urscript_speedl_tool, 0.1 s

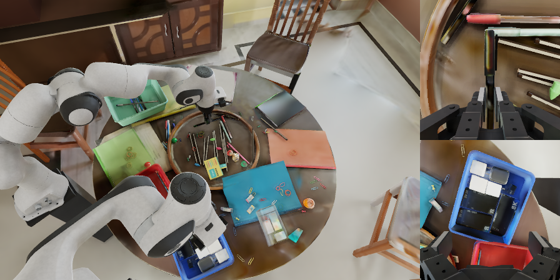R -42 805 180, 0 100 0, -73 0 -69, 85. L -14 1047 742, 3 100 1, 35 0 -94, 10. Camera 1122, 0 86 51, 100 0 0

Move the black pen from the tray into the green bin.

speedl(in_tool([0.000, 0.000, 0.000, 0.00, 0.00, 0.00]), a=5) # right
rq_move(0) # right
speedl(in_tool([-0.203, -0.164, -0.100, 0.01, 0.00, -0.10]), a=5) # left
rq_move(255) # left
